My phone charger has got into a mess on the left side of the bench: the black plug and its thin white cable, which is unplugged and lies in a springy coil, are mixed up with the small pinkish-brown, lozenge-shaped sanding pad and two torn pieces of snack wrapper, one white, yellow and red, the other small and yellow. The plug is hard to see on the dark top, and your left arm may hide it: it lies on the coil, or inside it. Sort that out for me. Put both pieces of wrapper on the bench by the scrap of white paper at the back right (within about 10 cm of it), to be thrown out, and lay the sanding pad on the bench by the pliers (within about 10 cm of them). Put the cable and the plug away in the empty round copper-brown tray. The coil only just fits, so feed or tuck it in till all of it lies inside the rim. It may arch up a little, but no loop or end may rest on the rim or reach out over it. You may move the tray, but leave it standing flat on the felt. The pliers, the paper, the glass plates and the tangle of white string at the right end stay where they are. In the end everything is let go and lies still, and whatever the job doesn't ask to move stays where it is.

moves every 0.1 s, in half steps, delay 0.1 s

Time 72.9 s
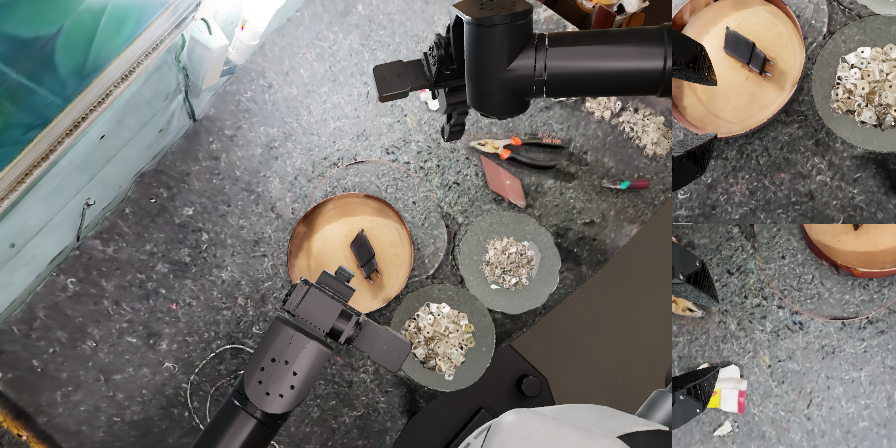C580 R546756339500600501479499598061e608653309 L498759262505599513447514416048e454685178

R462486387499472502489 L455502399494436495500
R467486393500474500492 L456502400494436495500
R472490419500480500493 L456502400494436495500
R478494442499486502500 L456502400493436496500
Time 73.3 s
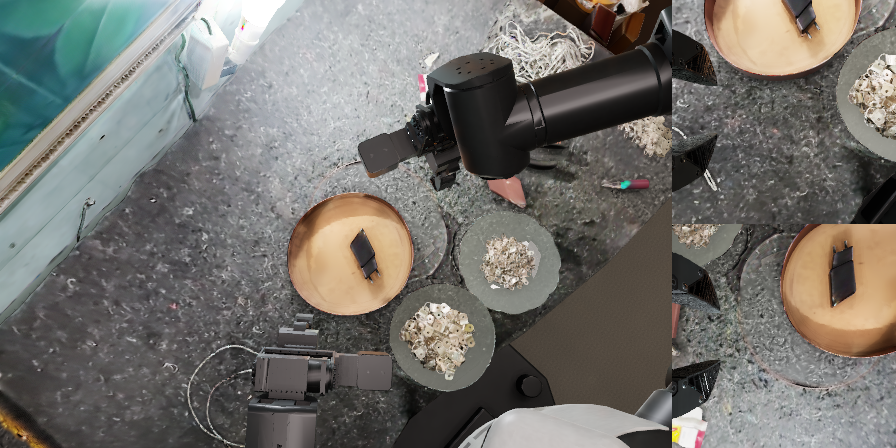C580 R539752314500600501460499592047e606653309 L486759240502599511499511401048e452690156

R491496474499494502500 L455504402494436498500
R495498490 L455506402495436496500
L455514402494436495500
L454518403493434496500e505490444
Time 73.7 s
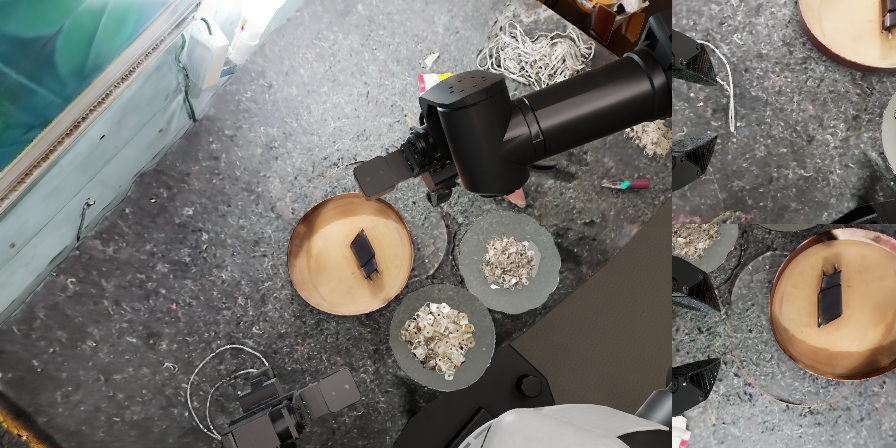C580 R537752309500600500456500590045e605654309 L475759220500600507546506411048e453690141

L455528404493434496500e510496448
L455536407494436498500
L459542413494438498496
L461542420494442498500
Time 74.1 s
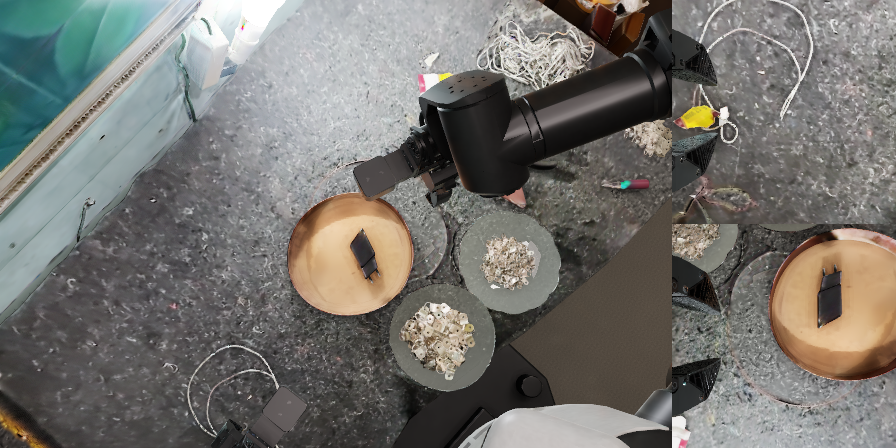C580 R537752309500600500456500590045e605654309 L465765201499600503582502442048e457691130

Re493488502 L475548440495466496500
Re493486502 L488550458498488496500
L493526481
L499508492
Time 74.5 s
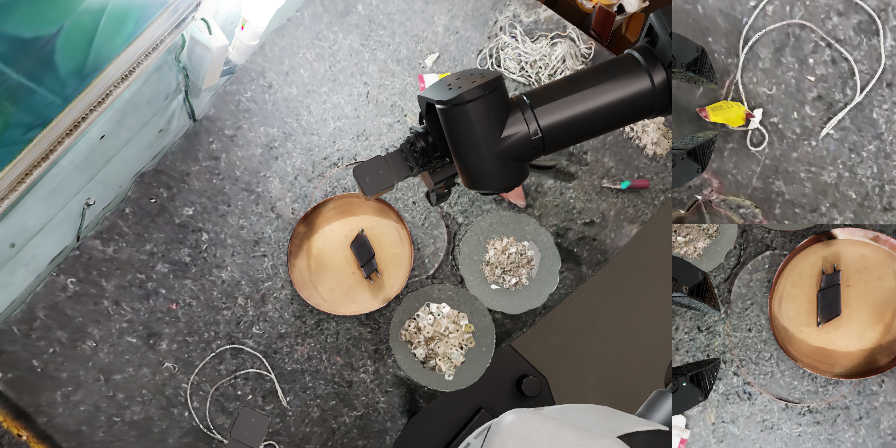C580 R537752309499600500456500590045e604652309 L460773191500600500591500459045e467697120

hold
L504502501
L504502501
L502502501
